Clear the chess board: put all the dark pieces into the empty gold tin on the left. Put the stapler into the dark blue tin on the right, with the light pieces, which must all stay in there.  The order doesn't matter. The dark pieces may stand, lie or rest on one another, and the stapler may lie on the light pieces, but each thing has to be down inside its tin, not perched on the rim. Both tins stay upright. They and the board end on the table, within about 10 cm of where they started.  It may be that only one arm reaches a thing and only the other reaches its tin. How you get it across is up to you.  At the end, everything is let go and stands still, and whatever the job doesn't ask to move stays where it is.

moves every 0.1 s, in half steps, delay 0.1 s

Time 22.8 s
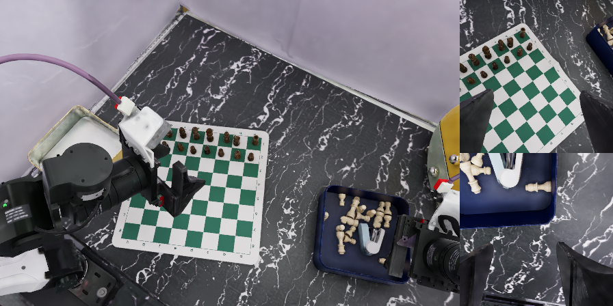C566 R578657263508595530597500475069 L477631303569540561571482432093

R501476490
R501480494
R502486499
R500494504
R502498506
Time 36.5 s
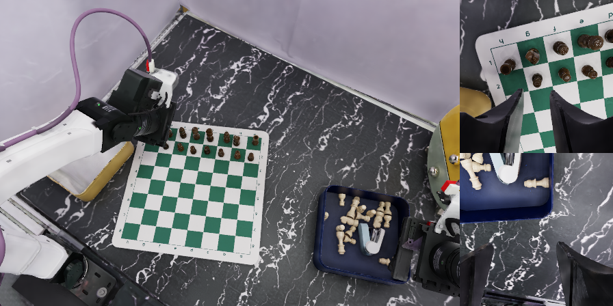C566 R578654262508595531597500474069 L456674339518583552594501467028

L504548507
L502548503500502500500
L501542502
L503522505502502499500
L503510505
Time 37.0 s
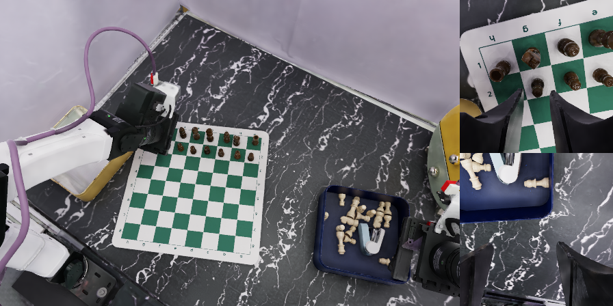C566 R578654262508595531597500474069 L455684338517584551594501467029

L504500507
L504498507
L502498503
hold
hold
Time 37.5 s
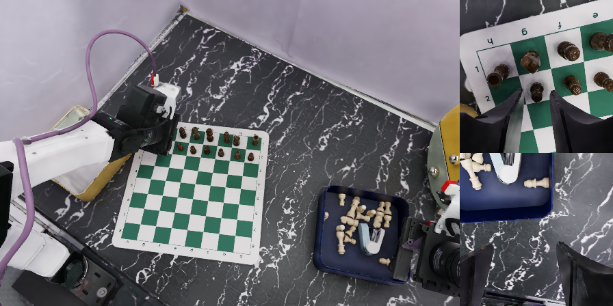C566 R578654262508595531597500474069 L455684339518583552594501467029

hold
L500500500500500500472
L500500500500500500472
L500500500500500500482
L500500500500502500491
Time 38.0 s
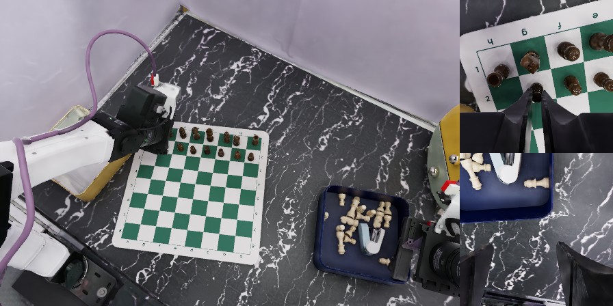C566 R578654262508595531597500474069 L455684339518583552594501467010

L500500500500500500491
L500500500500500500491
L496482491494506502491
L493466478489512505491
L477422484488520503491
L462378493491528501491
L426342526505530492491
L398332545514530489491
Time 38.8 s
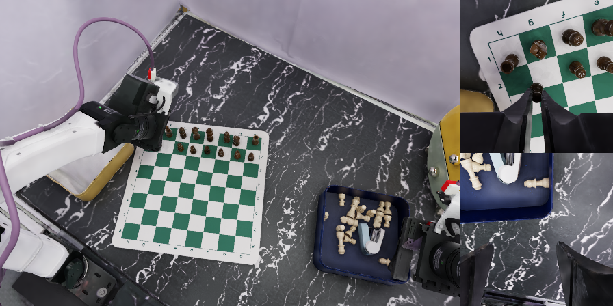C566 R578654262508595531597500474069 L451676339519586548592501461010

L366394536513530494491
L354452525508530497491
L365522509503526501491
L376558504503522498491
L422590493499520498491
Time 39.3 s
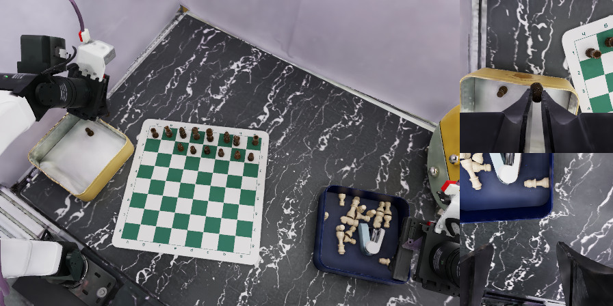C566 R578654262508595531597500474069 L419663349523581554590502457010

L459604491497518495491
L496586493498516494491
L511564498502514492491
L510534505506510494491
L505516508505506497491
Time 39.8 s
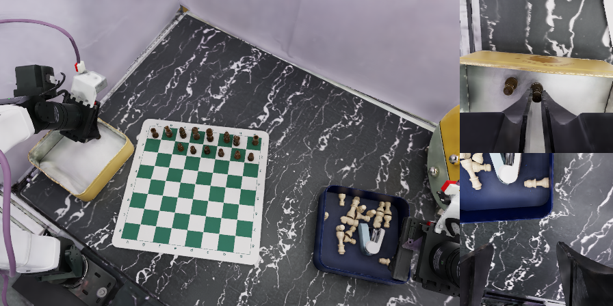C566 R578654262508595531597500474069 L413683344526585546588499453010

L504502509505504497514
L504498507505504497511
L507498503502504496510
L506500498
L506500498
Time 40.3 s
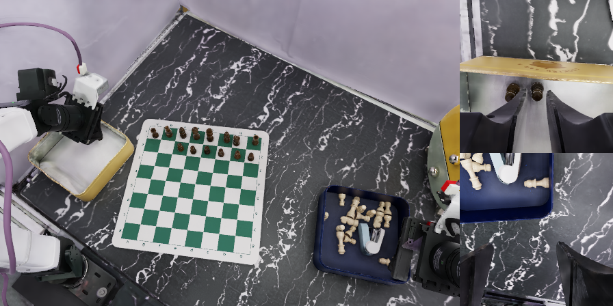C566 R578654262508595531597500474069 L412683345526584548588501452021

L506500498
L506500498
L506500498
L503500498
hold
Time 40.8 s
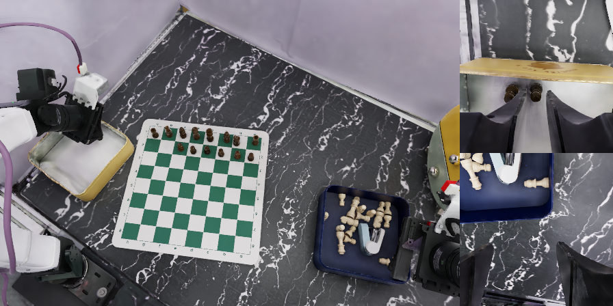C566 R578654262508595531597500474069 L413683345527583548587500451021

hold
hold
hold
hold
L501484487493498500500
L504468476487498499500
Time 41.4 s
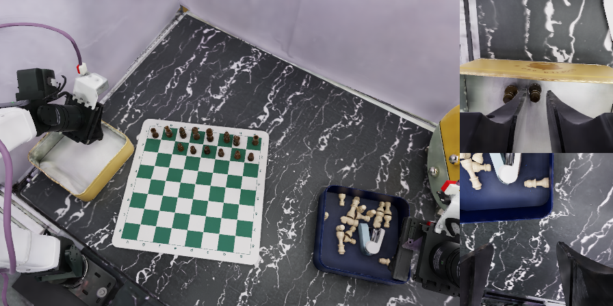C566 R578654262508595531597500474069 L413683345528583548587499451021

L501424483490494499500
L498378501498492501500
L514350529510486505500
L533346540516482506500
L587398527509482506500
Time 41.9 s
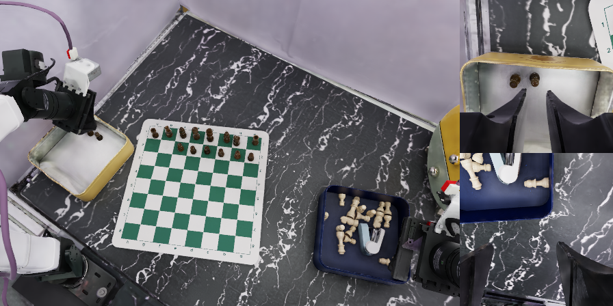C566 R578654262508595531597500474069 L414666348527583549588499453021

L632446512502484503500
L663482497501486502504
L672496494507484500500
L664520482509486499500
L660544471509488499500
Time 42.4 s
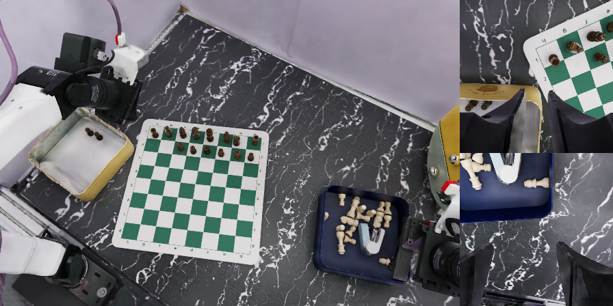C566 R578654262508595531597500474069 L444662346529584547586499449024

L621556462506490501500
L587556465502490503500
L545530488506488501500
L519512504509486499500
L506498513511486498500
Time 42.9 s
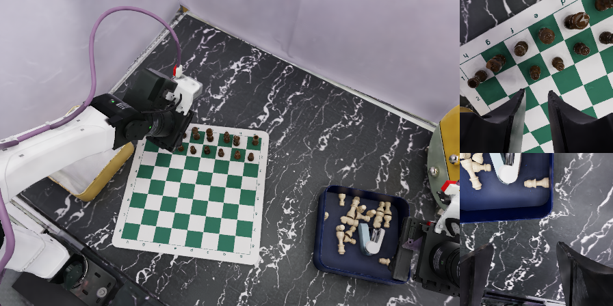C566 R578654262508595531597500474069 L465674335530586542584498445024

L503494515509488499500
L501490516509490499500
L500490514510492501500
L501490513508492502500
L501490513508492502500
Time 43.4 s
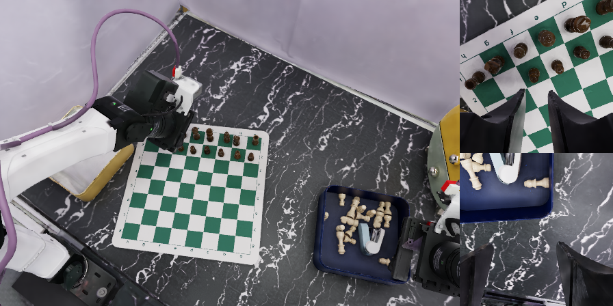C566 R578654262508595531597500474069 L465674336530585544585498447024

L500492512507492500500
L501492509506496501500
L503494505
L501496502
L503496501
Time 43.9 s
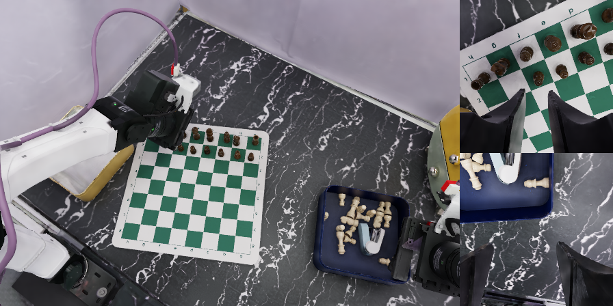C566 R578654262508595531597500474069 L465674337527584547587501450024

L501496502
L503496501
L503496501
L503496501
L501496502
L501496502
L501496502
L503496501
L507504507504500495500
L511512514507500493500
L509534511506500494500
L504558502502500499500
L495576489495500503500
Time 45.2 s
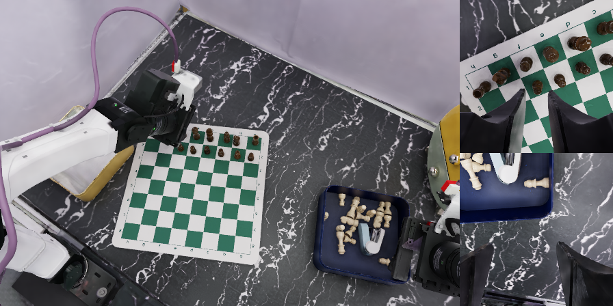C566 R578654262508595531597500474069 L467674340529581551587500450024

L492574484492500505500
L493554485493500504500
L496536491
L496526491
L492524488
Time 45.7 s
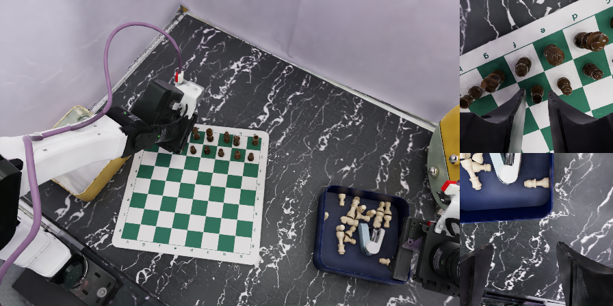C566 R578654262508595531597500474069 L466681339528582549586500450024

L491526487
L490526485
L491526487
L492522488
L496514493
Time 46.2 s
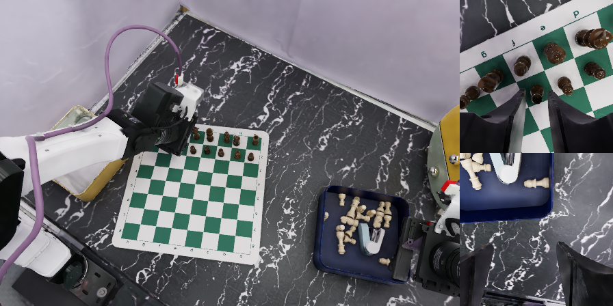C566 R578654262508595531597500474069 L466683338528583548586500450024

L498504497
hold
hold
hold
hold
L500498500500500500476
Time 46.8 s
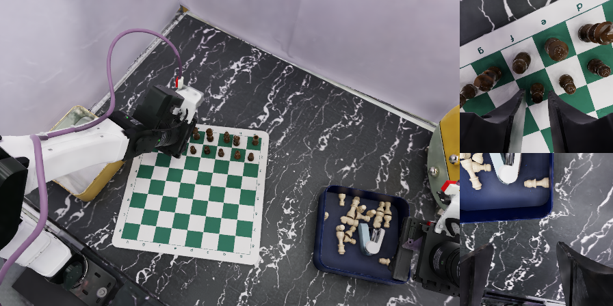C566 R578654262508595531597500474069 L465685337527584547587500450024

L500498500500500500476
L500498500500500500485
L500498500500500500491
L500498500500500500491
L500498500500500500491
L489482490495506503491
L480464480489512505491
L448420486491514504491
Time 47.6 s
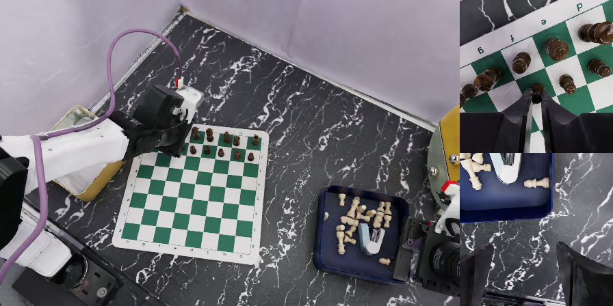C566 R578654262508595531597500474069 L465685337527584547586501450010

L421378496494516499491
L389346524506512494491
L373338539513512491491
L362398530513512494491
L357456518509512496491
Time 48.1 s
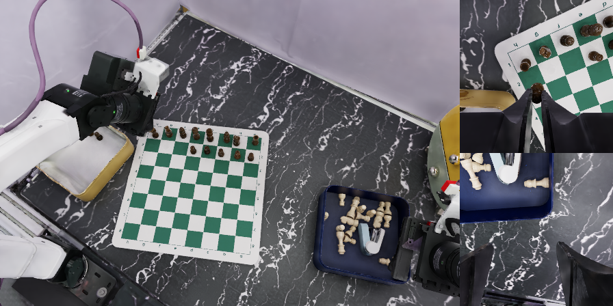C566 R578654262508595531597500474069 L447662342529582550587500450010

L362530504503510501491
L373574499498506501491
L415600490497508499491
L453602497501510497491
L486588500500512496491
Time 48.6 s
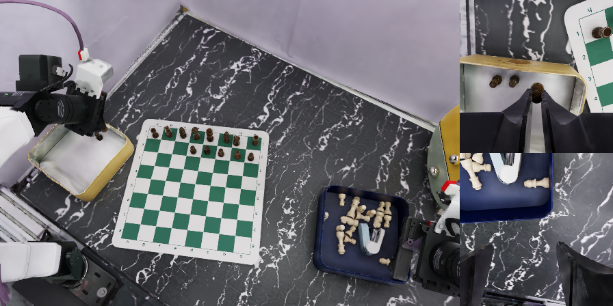C566 R578654262508595531597500474069 L420670342525583550589500455010

L500574500500512496491
L500542507502508496491
L498524508506506498491
L499510510506504498514
L498504508503504498511
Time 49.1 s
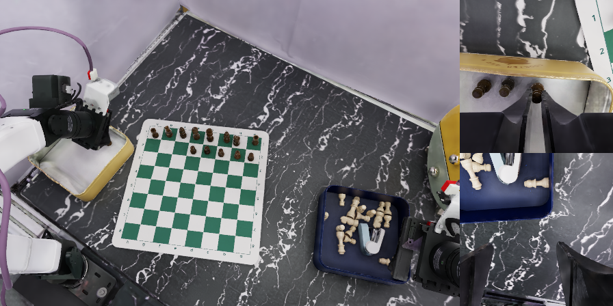C566 R578654262508595531597500474069 L419683341526584547588500453011

L499502506502504496510
L499502503
L499504503
L499504503
hold
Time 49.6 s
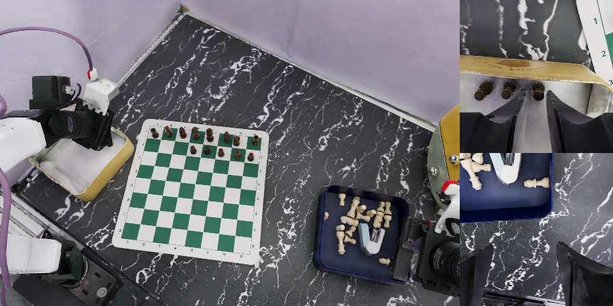C566 R578654262508595531597500474069 L419683341526584548588500452021

hold
hold
hold
hold
hold
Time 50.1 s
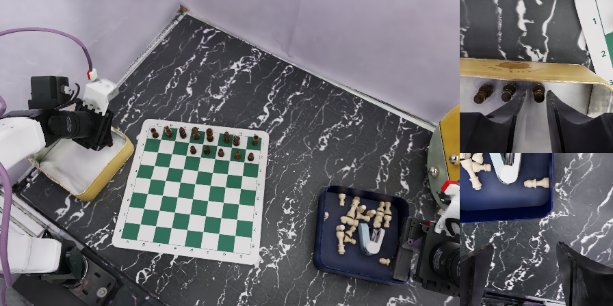C566 R578654262508595531597500474069 L419683341528583548587499451021

hold
L497482488494498502500
L496466476487496501500
L502420484489488502500
L504374502496482505500
L545344533508478505500
L584342546510476505500
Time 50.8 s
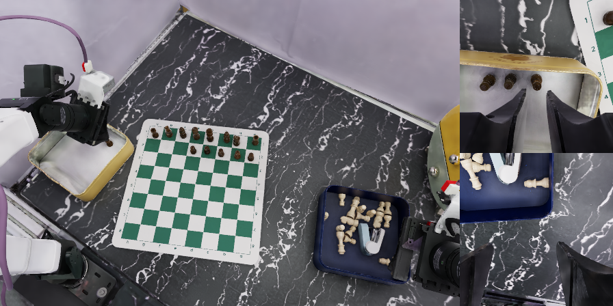C566 R578654262508595531597500474069 L420670344526584548589498455021

L639388531507478503500
L666432517503476501500
L672498486496476500500
L670538469494474502500
L648560452498478504500
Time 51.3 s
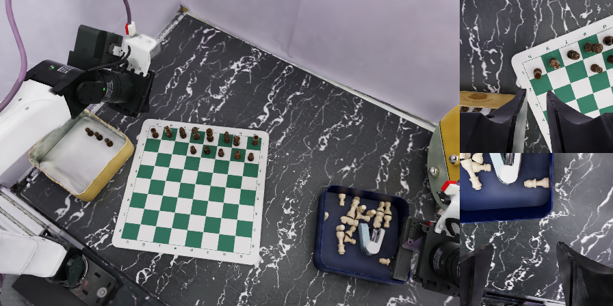C566 R578654262508595531597500474069 L452657347528582551588499453021

L634566449504482502500
L584564460506484501500
L542564473505484504500
L512540492506484501500
L498520508507484500500
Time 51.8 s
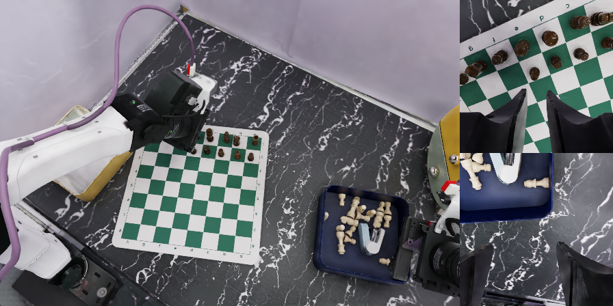C566 R578654262508595531597500474069 L474672334526585546588499452021

L499502510507488500500
L499498510507490500500
L497498507507492503500
L496500505505492504500
L496500505505492504500
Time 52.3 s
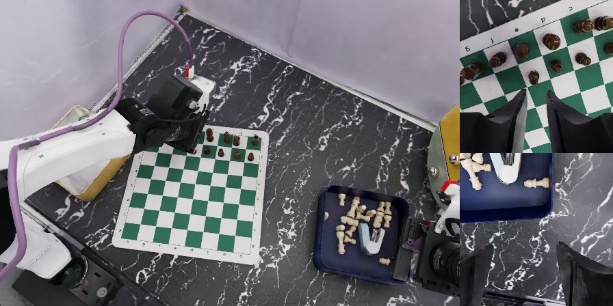C566 R578654262508595531597500474069 L474673335526584547589498455021

L493500504505492504500
L493500504505494504500
L497500502504496502500
hold
hold
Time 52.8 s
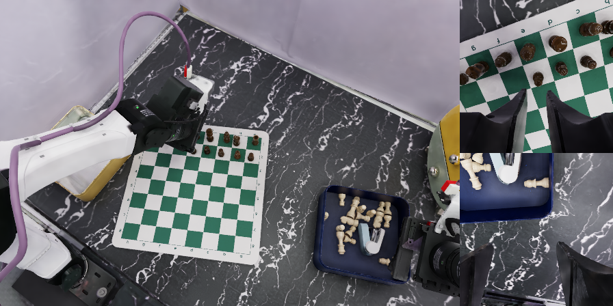C566 R578654262508595531597500474069 L473673336523584550591500458021

hold
hold
hold
L506506506503500498500
L512514511506500494500
L510534508504500495500
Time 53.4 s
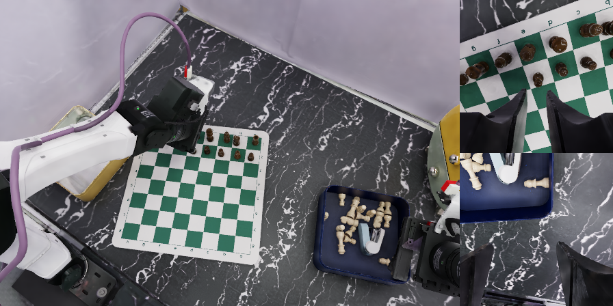C566 R578654262508595531597500474069 L473674336523583551591501458021

L506550506502500499500
L503554501498500501500
L502550499497500502500
L503530501
L504516502
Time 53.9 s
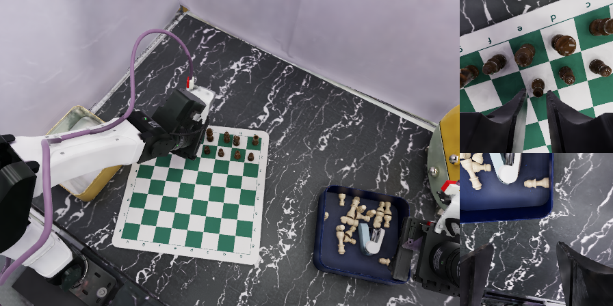C566 R578654262508595531597500474069 L473684335522584550591501458021

L504506502
L504504502
L501504502
hold
hold
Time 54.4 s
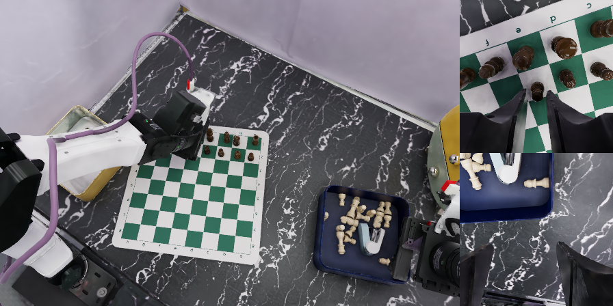C566 R578654262508595531597500474069 L473684335523583550591501458021

hold
hold
hold
hold
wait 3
L500500500500500500479
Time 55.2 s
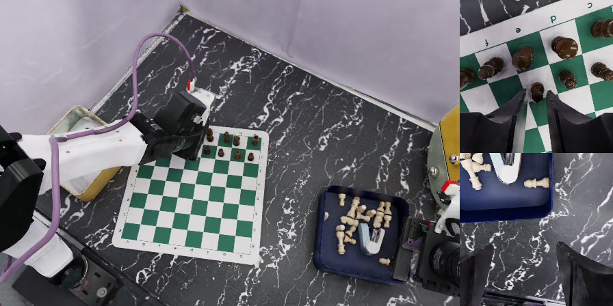C566 R578654262508595531597500474070 L473684335522584550591501458021

L500500500500500500479
L500500500500500500488
L500500500500500500491
L500500500500500500491
L500500500500500500491
L491482494495508503491
L480466487490516507491
L444424498491522504491
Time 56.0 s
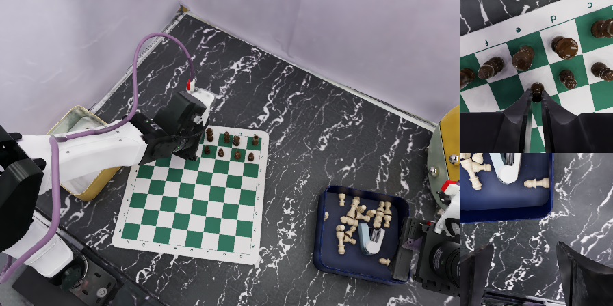C566 R578654262508595531597500474070 L473684335522584550591501458010

L409382514491524501491
L370344541503522493491
L353326559512520490491
L337378539510524493491
L331434514503528498491
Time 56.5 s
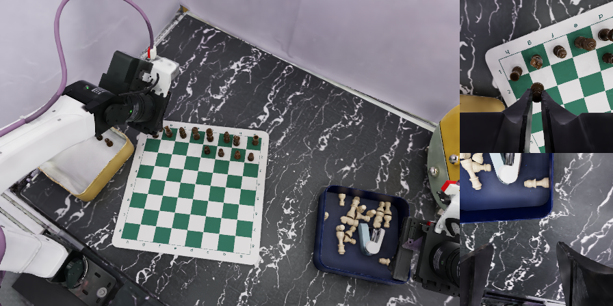C566 R578654262508595531597500474070 L448662346525582551589500455010

L325484499503528501491
L326502500504526500491
L342530495508520497491
L359552491509514496491
L415580486505514497491
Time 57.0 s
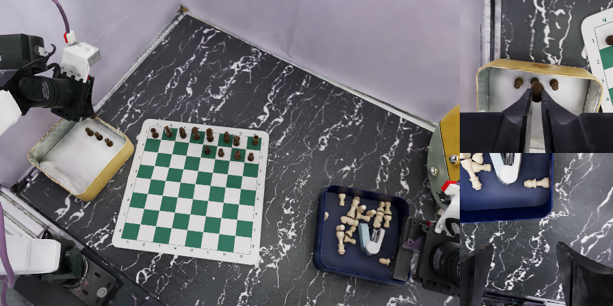C566 R578654262508595531597500474070 L413664348524582551590502456010

L457592489501516494491
L495578496503516493491
L510560501505516492491
L508532505507510496491
L503512508508506497491
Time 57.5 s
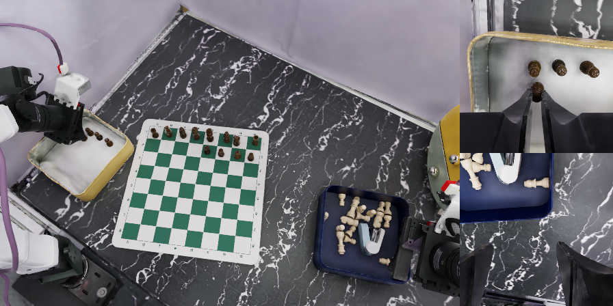C566 R578654262508595531597500474070 L404682343526585546588498453010

L501500509507506496514
L503496508505506497511
L503496505504506495510
L504496502504504495500
L504494502504504495500
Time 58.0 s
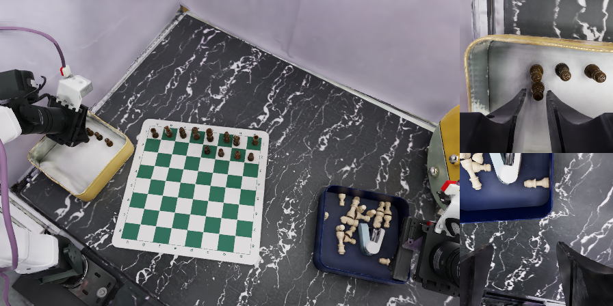C566 R578654262508595531597500474070 L403683344526584547588500453021

L506494501504504495500
L504494500501504494500
L506496498
L504496500
L504496500
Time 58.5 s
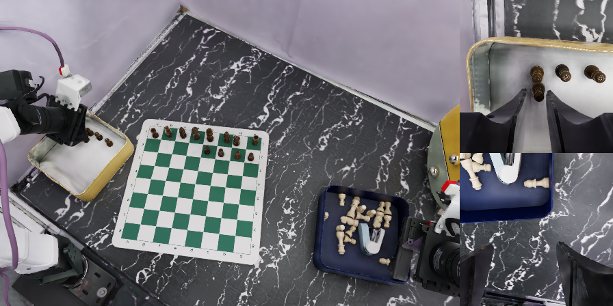C566 R578654262508595531597500474070 L404683344528583548587499451021

hold
hold
hold
hold
hold
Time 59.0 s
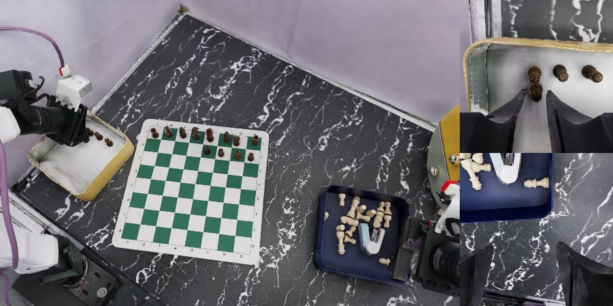C566 R578654262508595531597500474070 L404683344529583547587498451021

hold
L498496504
L498496504
L498496504
L500480493497500499500
L504462481492500498500
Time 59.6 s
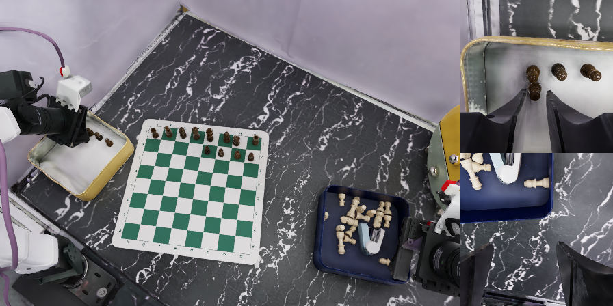C566 R578654262508595531597500474070 L404683343529584547587497451021

L502420484493496500500
L501386490496492500500
L513364516503484505500
L527364535506478506500
L580410539502478506500
